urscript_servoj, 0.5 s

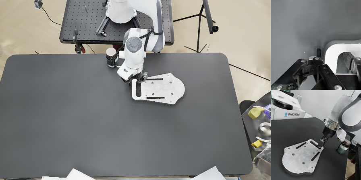R joints 20 30 -5 -143 24 172 -10, 435 77 14, -1 0 -100, -3 100 0, 45. Camera 1031 79 1109, -45 0 -89, 0 100 0
servoj([0.3492, 0.5220, -0.0909, -2.4911, 0.4132, 3.0051, -0.1778])
rq_move(125)

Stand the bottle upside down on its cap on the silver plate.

servoj([0.3450, 0.5012, -0.0844, -2.5102, 0.4165, 3.0051, -0.1824])
